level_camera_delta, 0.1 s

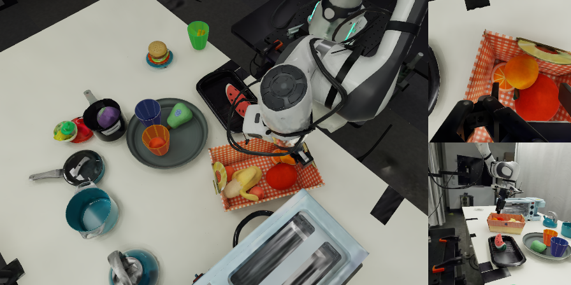R 195 670 323, 27 95 15, 52 -1 -86, 70. Camera 811, 0 89 46, 100 0 0

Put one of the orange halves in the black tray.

R503509501500500500499
